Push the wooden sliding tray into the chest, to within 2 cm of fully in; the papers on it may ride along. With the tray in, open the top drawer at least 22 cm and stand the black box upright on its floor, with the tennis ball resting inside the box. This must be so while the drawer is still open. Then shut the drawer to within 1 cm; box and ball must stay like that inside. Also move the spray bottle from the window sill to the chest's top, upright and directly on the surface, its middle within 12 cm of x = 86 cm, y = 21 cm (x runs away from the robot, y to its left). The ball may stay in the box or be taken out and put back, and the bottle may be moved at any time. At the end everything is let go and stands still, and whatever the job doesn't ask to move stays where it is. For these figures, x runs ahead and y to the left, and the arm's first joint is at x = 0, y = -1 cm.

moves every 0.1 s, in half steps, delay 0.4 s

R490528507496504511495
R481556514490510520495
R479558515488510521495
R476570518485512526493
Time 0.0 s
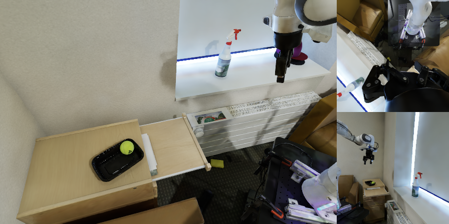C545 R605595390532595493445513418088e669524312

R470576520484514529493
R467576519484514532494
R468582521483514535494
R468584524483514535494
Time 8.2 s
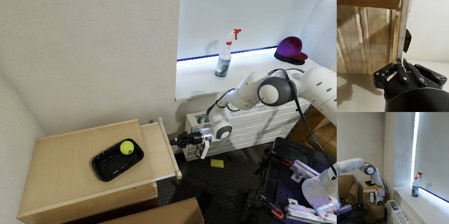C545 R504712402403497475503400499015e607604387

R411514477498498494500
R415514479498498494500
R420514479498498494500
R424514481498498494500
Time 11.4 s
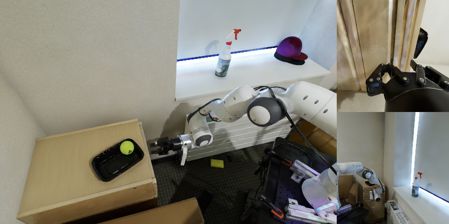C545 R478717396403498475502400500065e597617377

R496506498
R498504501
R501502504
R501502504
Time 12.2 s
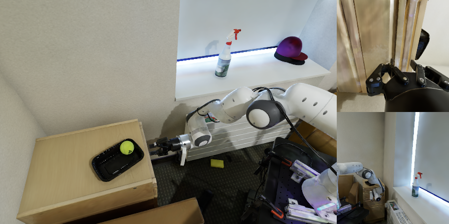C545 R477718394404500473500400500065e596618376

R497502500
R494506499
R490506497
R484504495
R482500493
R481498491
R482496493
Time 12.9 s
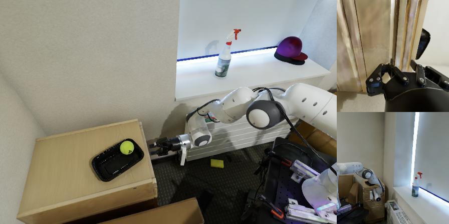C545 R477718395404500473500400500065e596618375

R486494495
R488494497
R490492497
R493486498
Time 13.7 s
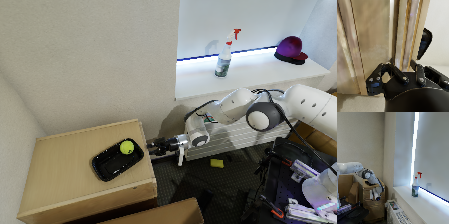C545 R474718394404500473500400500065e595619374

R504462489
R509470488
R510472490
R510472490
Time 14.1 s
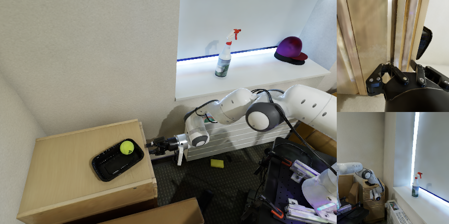C545 R473716395403499475501400500065e595618374

R510472490
R510472490
R510472490
R507472490
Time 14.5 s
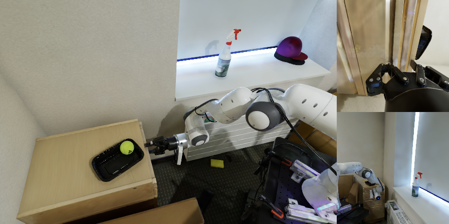C545 R473716395403500475500400500065e594617374

R504472489
R500472487
R498472487
R494472485
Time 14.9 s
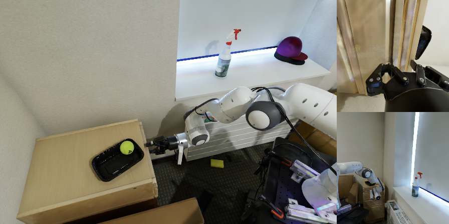C545 R474716395403501474499400499066e594616374

R492472486498498507500
R494460485498498507500
R497446485498498507500
R506446488498498507500
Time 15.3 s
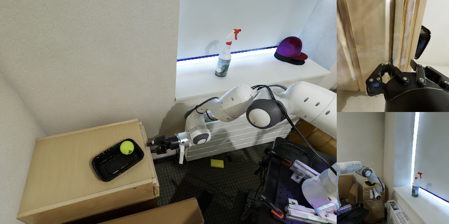C545 R475716396403503474497400499066e594614374

R513446490499498508500
R525446494497498510500
R536446498497496512500
R553446501497496512500
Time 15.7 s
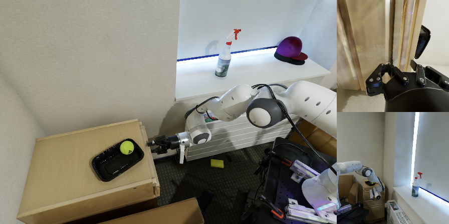C545 R476716396403505475495400499066e594612375

R566446506496496515500
R582446509496496515500
R590446511496494515500
R572446506498494514500
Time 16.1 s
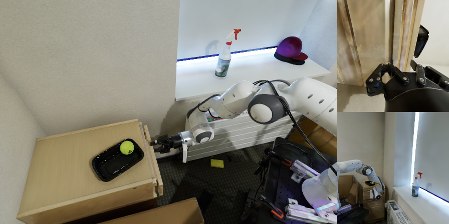C545 R480716397403507475493400499066e595609376

R575446507498494514500
R578446507498494514500
R571446505499494516500
R578446507499494516500
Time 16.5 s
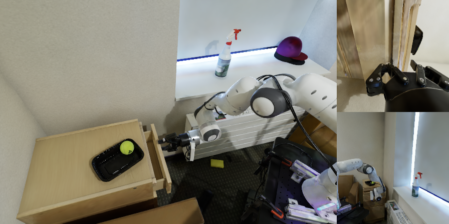C545 R493716401403507476493400500066e598605380

R583446508499492516500
R576446506497492517500
R580446508496492515500
R583446508496494515500
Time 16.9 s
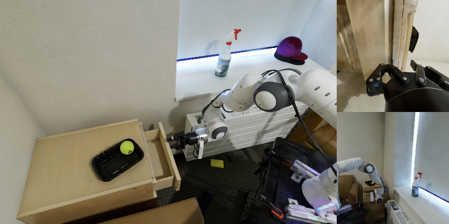C545 R504716404403507477493400500066e602601383

R575448507499494516500
R579452506499494516500
R578458507499494516500
R574462505497494517500
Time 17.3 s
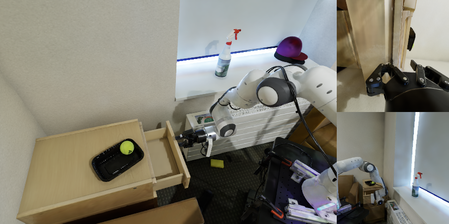C545 R516716407403507476493400500066e606599386

R553462501497492517500
R546464498498492514500
R539466496498492514500
R534468495498494514500
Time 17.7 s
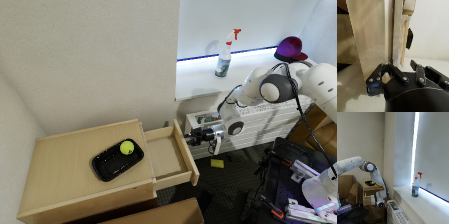C545 R528716410403507477493400500066e610598389

R532470493498494514500
R530472493498494514500
R528472494500492513500
R527474493500492513500
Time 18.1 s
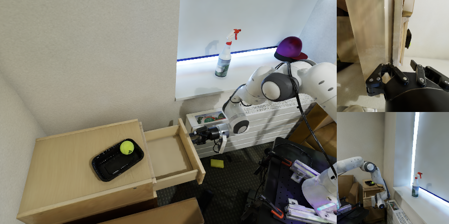C545 R534716412403506476494400500066e613598391

R527474493500492513500
R527476493498494514500
R521476492498494514500
R516476491498494514500
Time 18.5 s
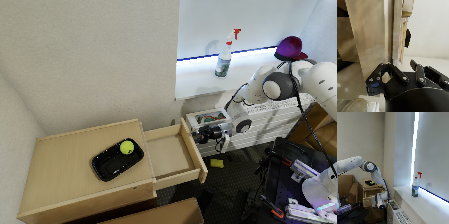C545 R537716413403506476494400500066e614598392

R512476489500494513500
R508476487500494513500
R508476487500494513500
R508476487500494513500
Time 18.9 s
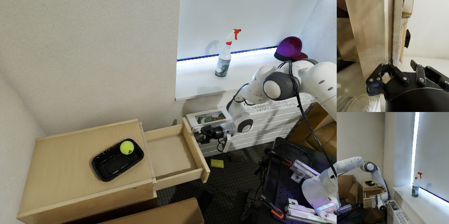C545 R540716413403506476494400500066e615598392

R506476488498494514500
R502476486497494512500
R497476485497494512500
R494476485497494512500
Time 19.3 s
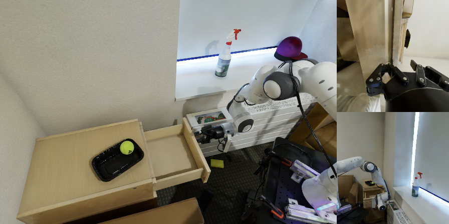C545 R540716414403506476494400499066e616598392

R491476484497494512500
R491476484497494512500
R494502485497494512500
R495526486497494512500
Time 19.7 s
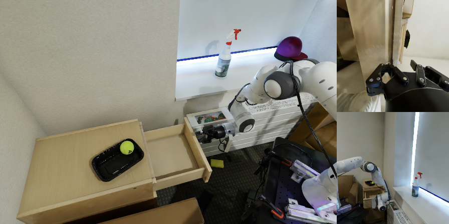C545 R542716414403505476495400499066e617599393

R499550486496494511500
R500576487499494508500
R506588488498494504500
R510602490
R518596494
R528584497501496494500
R543582501503496490500
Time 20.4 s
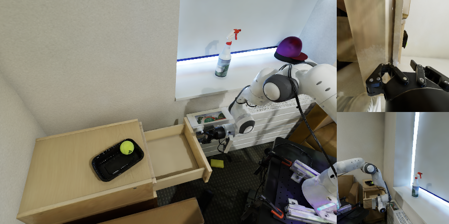C545 R543717414403498475502400501065e618604394

R554576502503496490500
R566550506507492490500
R573530508513488488500
R557492503525482484500
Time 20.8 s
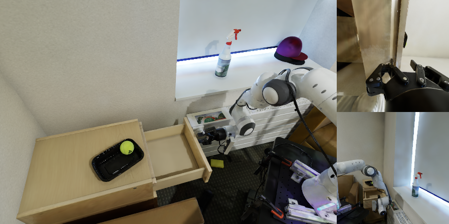C545 R545720415403496475504400501065e620608395

R536456498537476480500e488404494
R512430486545470477500e472366479
R496418478549468472500
R481434467551470468500
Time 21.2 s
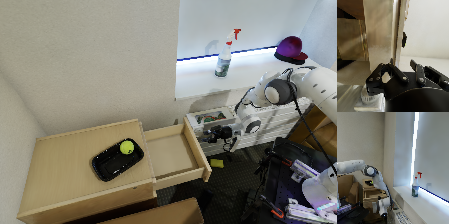C545 R557718418404498472503400497065e624605396

R471448457554470465500
R460470445555470467500
R454486442556470468500
R448504439555472470500
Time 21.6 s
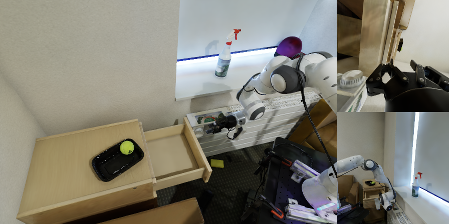C545 R558700419409508459502403478065e622588393

R443516440553472471500
R460530455544480475500
R457532459542480476495
R455534463545480477495
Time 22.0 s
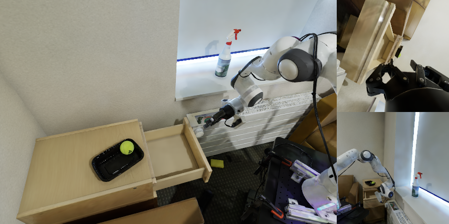C545 R551689413416524451499409458065e616571384

R464538475541482477500
R454532472543480478500
R447528469548478477500
R456530478543482481500
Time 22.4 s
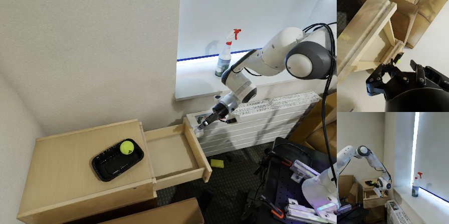C545 R541685403425539447499419441060e610559373

R448524474545482480500
R444522472547480480500
R454524482544482482500
R446520478547480483494
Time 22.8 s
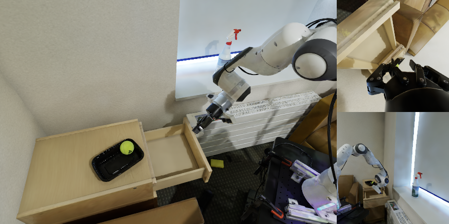C545 R533683396433552447502429429060e607554364

R441518477549480482494
R449520485543484483495
R441516481544482482500
R435512479547482483500
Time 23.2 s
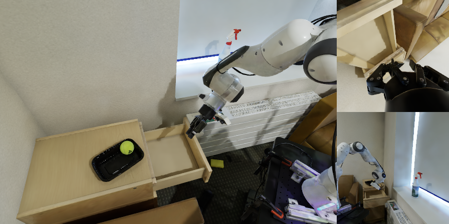C545 R526681389441563449506441420059e605549355

R442514488541486485500
R429508485544486485500
R421506484547484486500
R426508495543486488500e473512463
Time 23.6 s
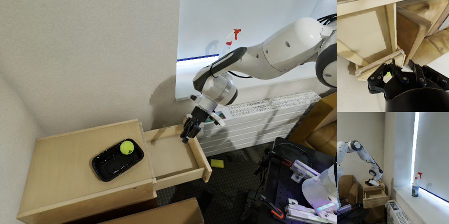C545 R519680382451574454513454412054e603546347

R416504490546486488495e469516458
R409502488547484490495
R416502495542488493500
R403502487545486494500
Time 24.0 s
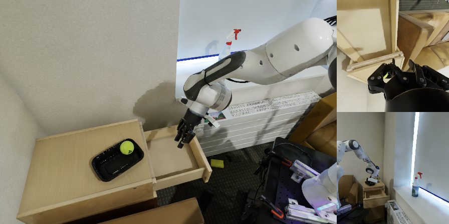C545 R512678375460583461521467408054e602544340

R396504487547482493500
R405506496544486495500
R391514494545484497500
R381522494549482496500
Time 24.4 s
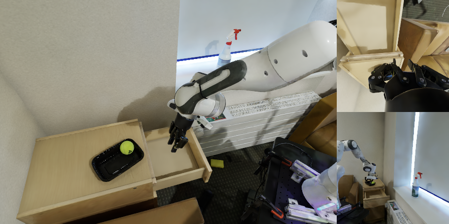C545 R505676369468590471529480406049e601544334

R390524499543486498500
R376528494546482498500
R367532491547480500500
R375530496543482501500
